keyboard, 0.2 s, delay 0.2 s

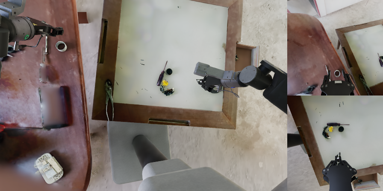R 398 722 101, -17 98 6, 33 0 94, 7. L -210 601 260, 15 88 44, 94 0 -33, 50. Camera 849, 17 98 5, 99 -17 0

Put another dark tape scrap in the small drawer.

R> d81 f19 w41 i4 e6 l2 x5
